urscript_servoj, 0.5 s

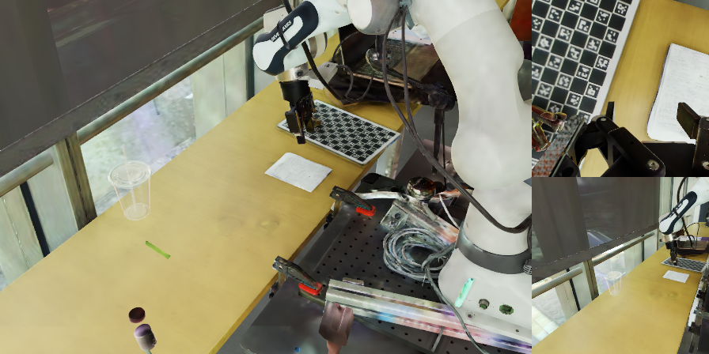R joints -26 54 -2 -82 -6 119 -38, 554 -312 60, -32 2 -95, -23 97 10, 73. Camera -76 817 936, 44 -65 -62, -83 -56 0
servoj([-0.4513, 0.9344, -0.0299, -1.4307, -0.0973, 2.0691, -0.6597])
rq_move(43)

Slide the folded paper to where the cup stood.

servoj([-0.4829, 0.8223, -0.0077, -1.7386, 0.0161, 2.3313, -0.5153])
rq_move(44)
